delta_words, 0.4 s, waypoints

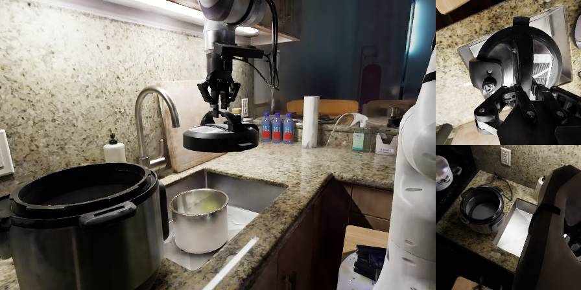R 4 81 741, -2 100 -3, -83 -3 -56, 23. Camera 354, -1 23 97, 100 3 0

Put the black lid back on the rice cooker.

R left 81 up 60 near 130 tipaway 2 ccw 9 tipright 1 close 23
